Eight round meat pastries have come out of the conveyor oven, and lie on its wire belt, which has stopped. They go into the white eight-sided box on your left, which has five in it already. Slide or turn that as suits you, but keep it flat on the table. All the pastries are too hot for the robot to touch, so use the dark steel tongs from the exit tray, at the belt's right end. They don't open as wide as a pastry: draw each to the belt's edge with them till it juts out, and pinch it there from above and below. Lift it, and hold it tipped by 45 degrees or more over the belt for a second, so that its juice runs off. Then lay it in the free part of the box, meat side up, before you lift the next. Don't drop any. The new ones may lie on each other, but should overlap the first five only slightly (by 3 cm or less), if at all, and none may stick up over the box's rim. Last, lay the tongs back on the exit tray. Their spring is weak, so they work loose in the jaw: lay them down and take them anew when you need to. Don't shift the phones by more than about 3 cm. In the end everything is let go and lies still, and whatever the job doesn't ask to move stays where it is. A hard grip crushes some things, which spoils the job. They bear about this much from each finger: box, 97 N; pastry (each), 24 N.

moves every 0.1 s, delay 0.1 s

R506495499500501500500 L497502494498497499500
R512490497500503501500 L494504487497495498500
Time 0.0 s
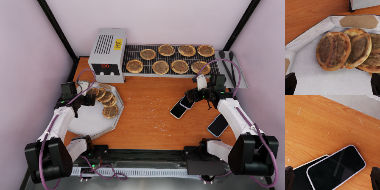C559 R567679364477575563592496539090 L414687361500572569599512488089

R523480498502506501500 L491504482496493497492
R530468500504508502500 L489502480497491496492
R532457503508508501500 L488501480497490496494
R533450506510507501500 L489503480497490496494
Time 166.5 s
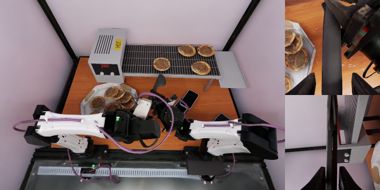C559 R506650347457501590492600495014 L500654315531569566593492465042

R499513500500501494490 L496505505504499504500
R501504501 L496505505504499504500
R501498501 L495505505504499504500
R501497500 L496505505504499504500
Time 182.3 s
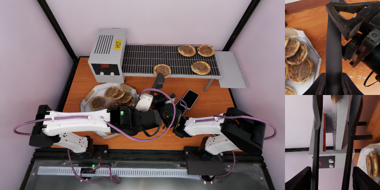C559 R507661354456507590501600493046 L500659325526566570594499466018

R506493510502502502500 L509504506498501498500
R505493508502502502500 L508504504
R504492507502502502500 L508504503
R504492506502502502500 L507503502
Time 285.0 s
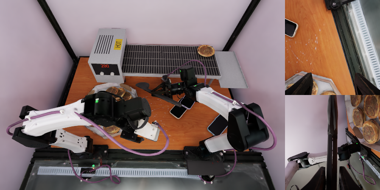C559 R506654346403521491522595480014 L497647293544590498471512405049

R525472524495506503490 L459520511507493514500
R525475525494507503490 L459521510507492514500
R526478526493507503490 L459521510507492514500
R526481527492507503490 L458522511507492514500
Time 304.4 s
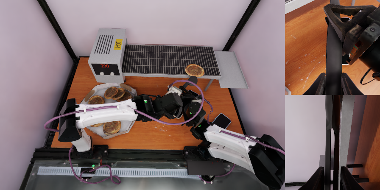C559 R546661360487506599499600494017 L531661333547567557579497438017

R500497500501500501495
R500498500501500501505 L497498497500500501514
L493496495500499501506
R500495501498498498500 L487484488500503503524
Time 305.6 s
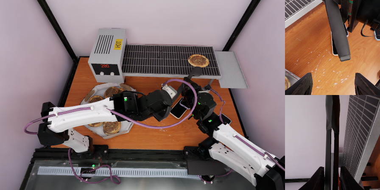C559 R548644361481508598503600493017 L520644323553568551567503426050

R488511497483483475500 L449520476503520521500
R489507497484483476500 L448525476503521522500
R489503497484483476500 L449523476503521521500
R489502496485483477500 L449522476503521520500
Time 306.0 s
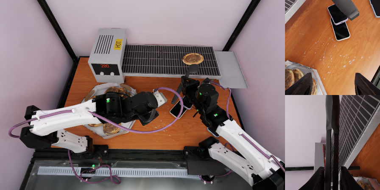C559 R544643362471524593522596482017 L507646318551574544552514416050

R491501496485483477500 L448522476502521520500
R492501495486483477500 L448523477502521521500
R494500496486483478500 L448524477502521521500
R494498495486483478500 L448525477502521521500
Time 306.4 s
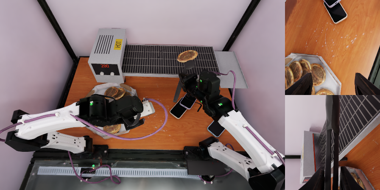C559 R541640363463539584541588477017 L493649313548580537534522409050

R495497495486483478500 L447526477502521522500
R495496495485483478500 L446525477502521522500
R496497494485483478500 L446525477503520522500
R497498494485484479500 L447525479502520521500
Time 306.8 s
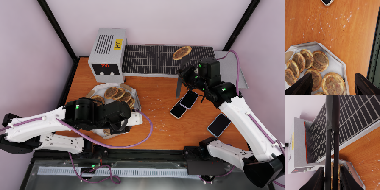C559 R538636364460553574558578476017 L480652308542585532514528405050

R500503491488488483500 L458521484502515518500
R501504490488489484500 L461520488501513517500
R503504489489490486500 L466519488501512516500
R502499492490490487500 L466519488501511516500
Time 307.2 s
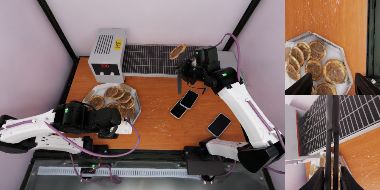C559 R536634365461565565571567476017 L469655304536589528497531405050

R501499492491491488500 L468517489501510514500
R502499493492492490500 L472515491501508512500
R502500493493494491500 L475515493501507511500
R501499494494494492500 L478514494501506510500
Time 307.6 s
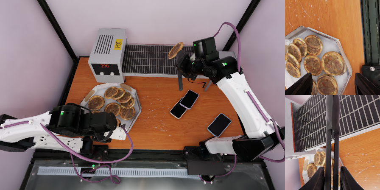C559 R535632366462571559577560478017 L463657301532591525487531406050

R501499494495495493500 L480513495501506510500
R500498495495495494500 L480512495501506510500
R501499495495496495500 L482511496501505509500
R501499494496496495500 L483511496501504508500
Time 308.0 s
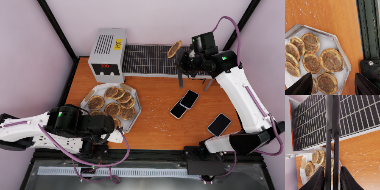C559 R535630368463573557580557479017 L461658299530592524481530407050

R502500494496497496500 L485511498501503507500
R502501492497497496500 L487510499501502507500
R503502493497498497500 L488510500501502507500
R502503492497498497500 L489509500501502507500
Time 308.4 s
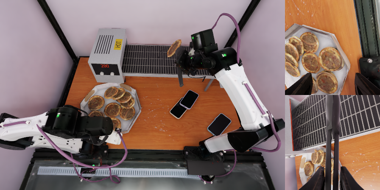C559 R534629368463574557581556480017 L460659299529593524479530407050

R503503492497498497500 L489509500501502506500
R503503492497498497500 L490508500501501505500
R502503492497498497500 L494505500501501504500
R502502493497498498500 L497501500
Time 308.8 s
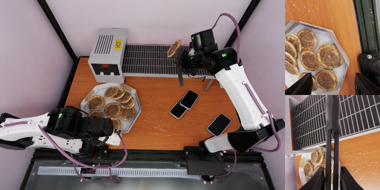C559 R534629368464574556581555480017 L457661299525594523477529407050

R501501495498499499500
R500501497
L501498502
L501498502
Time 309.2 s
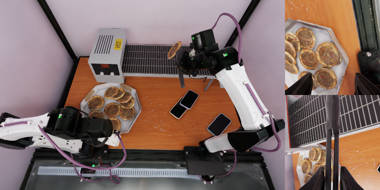C559 R535630366464576554582553480016 L456661298524594523476529407050

L501499501
hold
hold
hold
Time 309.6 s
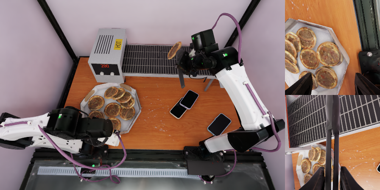C559 R535630366464576554582553480016 L456661299524594524476530408050

hold
R486500493500496505500 L504497498498502500500
R473501486501493511500 L508495497496505500500
R471501484501493512500 L508494496496505500500
R467503478501492514500 L511491495494506499500
R467499476501492516500 L514490494493506499500
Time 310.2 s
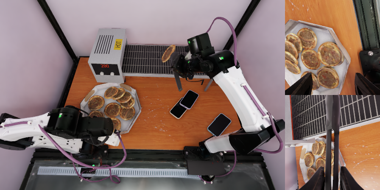C559 R529632363457575550581557484016 L457660299524594523473530408050

R464498473502491518500 L515488495492506499500
R462499470501490519500 L516488494492507499500
R461500471500490519500 L516488494492508498500
R461500472499490519500 L516489494492508498500
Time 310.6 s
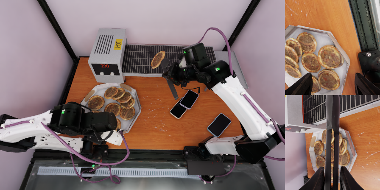C559 R519634353443569544574566492016 L460658299523595519469525409050

R461501472498489520500 L517488495492508497500
R461503472498489520500 L518488495492509497500
R462503472497489520500 L518488495492509497500
R461504473496490520500 L519487496491509496500
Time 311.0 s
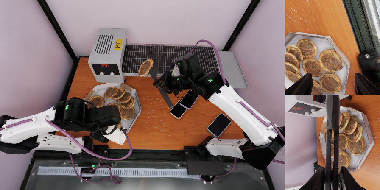C559 R508638344429562534565576497016 L464656299523596513463521409050

R460505475495490520500 L520487496491509495500
R462506477494491520500 L519486497491509494500
R462510480492491519500 L520486497492510494500
R462512482491492518500 L522486498492510494500
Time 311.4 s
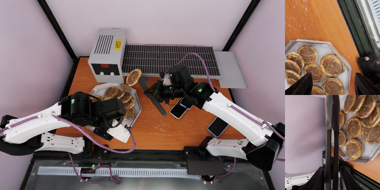C559 R497644336419554522555583497016 L468654300524597506458516411050

R462513485491492517500 L522486499492510494500
R462520487489493516500 L522485500492510493500
R463523488488494515500 L522485501492510492500
R465523489488495515500 L521485501492510492500
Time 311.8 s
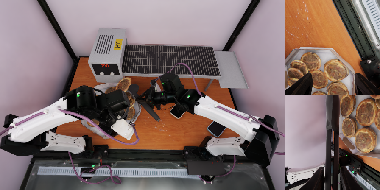C559 R487651331412547511546588491016 L473651301526596500452513413050

R465522489488495515500 L522485502492510491500
R465520489489494516500 L523484503492510490500
R466519489489494516500 L523484503492510490500
R470521488490495514500 L524490506492511491500
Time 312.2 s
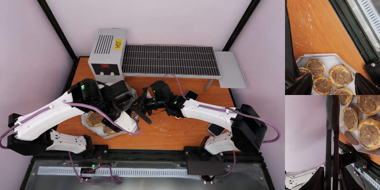C559 R477663329409540501539590481016 L478648304530595494447512416050

R474523488491495513500 L525496508492512492500
R479519489493496511500 L523500508492511493500
R485515493496497509500 L523511509491511495500
R490511497498498508500 L523520510490511497500
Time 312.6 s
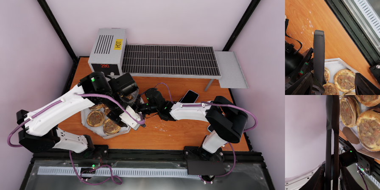C559 R469674326406535495535590473016 L483650308530594487441507420050

R494508499500498507500 L523526510490510499500
R497505498501498506500 L518522506491508499500
R500505497500498504500 L515522500492505498495
R501503496500499503500 L512519496494503496495
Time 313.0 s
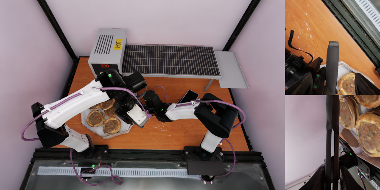C559 R466678327405532494532591473016 L488657311525595479435501424049

R501503496500499503500 L512519495494502496494
R502505496 L512517495495501496500
R502506496 L513513495495501495500
R503505495 L510509495495501496500
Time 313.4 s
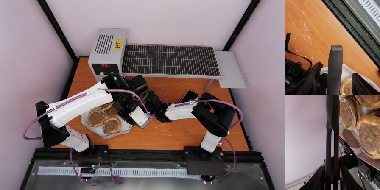C559 R466678327405531494531591474016 L489662312525594478434500425043

R503504495 L509508493494501497500
R503503495 L507507491494501497500
R503503495 L506510489493501498500
R503504495498499501500 L505511488493501499500
